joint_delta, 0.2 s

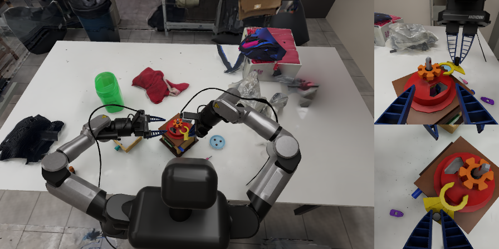R joints -113 -63 77 -88 51 -74 51, 392 -22 178, 0 50 -87, 100 2 1, 12. L joints -83 91 -85 -98 11 -49 13, 421 111 196, 21 -96 -19, -97 -22 4, 61. Camera -130 -32 1051, 55 3 -83, 5 -100 0

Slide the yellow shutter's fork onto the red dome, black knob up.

R503504500506499502491488 L514506503489516509517501
